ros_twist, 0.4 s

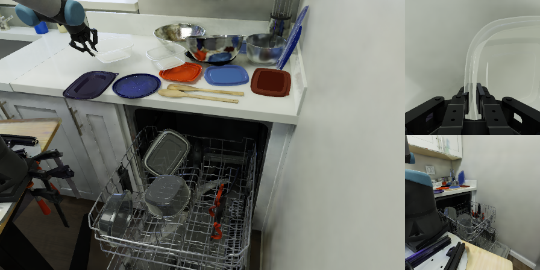R 156 580 75, 26 17 -95, 79 53 31, 7. Camera 564 -537 521, 4 76 -65, 100 -6 -1

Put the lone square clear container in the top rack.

twist: {linear: {x: 0.000, y: 0.000, z: 0.054}, angular: {x: 0.00, y: 0.00, z: 0.00}}
gripper: {position: 0.000}
